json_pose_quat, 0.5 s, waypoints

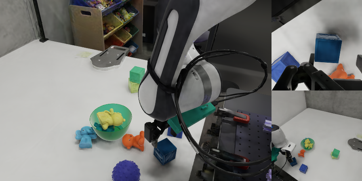R 359 37 93, 0 0 -100, 55 84 -1, 76. Camera 259 519 640, 31 -75 -59, -93 -38 0
{"arm": {"position": [0.359, 0.037, 0.093], "rotation": [0.002, -0.285, -0.959, 0.002], "gripper": 0.076}}

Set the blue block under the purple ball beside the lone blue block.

{"arm": {"position": [0.351, 0.029, 0.080], "rotation": [0.000, -0.318, -0.948, -0.003], "gripper": 0.077}}
